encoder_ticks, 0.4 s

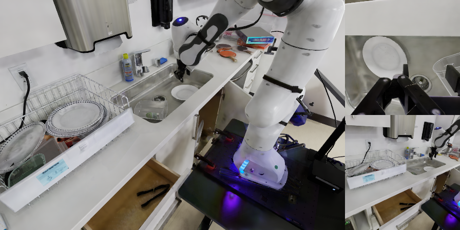R joints -14 -2 -5 -139 -31 146 10, 487 -208 173, 9 -33 -94, 11 94 -32, 58. Camera -15 604 686, 45 -62 -64, -81 -59 0
1893,2030,1989,467,1697,3711,2160,58

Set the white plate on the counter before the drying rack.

1894,2179,1983,571,1582,3720,2239,46
